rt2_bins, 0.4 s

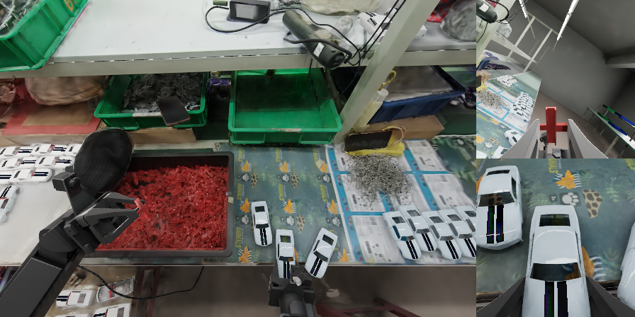R 513 -386 18, 82 -6 -57, -8 -100 -1, 51. L 588 -81 293, 13 -94 32, -83 8 56, 24. Camera 484 -276 634, 52 3 -85, 0 -100 -4

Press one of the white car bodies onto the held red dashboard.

0 126 130 158 137 132 133 157 124 136 125 134 111 148 228
